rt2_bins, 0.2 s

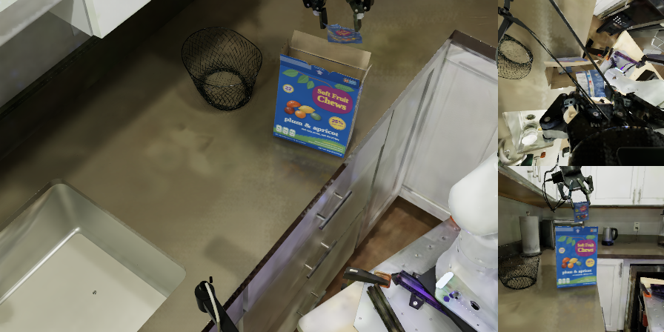R 425 52 334, -31 0 -95, -81 -53 26, 63. Camera -263 732 1202, 48 -33 -81, -56 -83 0

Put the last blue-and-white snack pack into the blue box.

0 128 128 128 128 128 129 178
